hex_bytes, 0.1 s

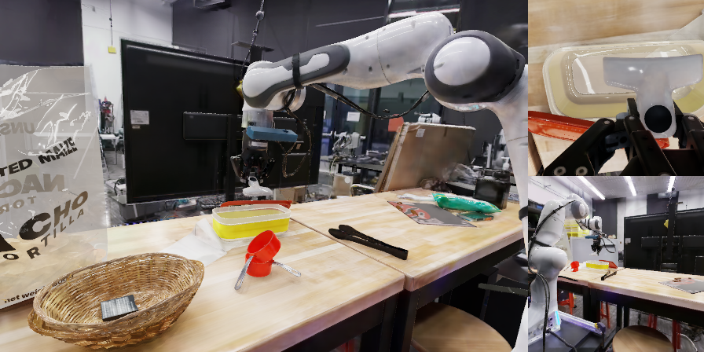R -26 189 820, -3 100 -3, -89 -4 -45, 32. Camera 334, 1 18 98, 100 -6 0

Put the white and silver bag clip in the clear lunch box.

7FA82A8258097FB807FFA
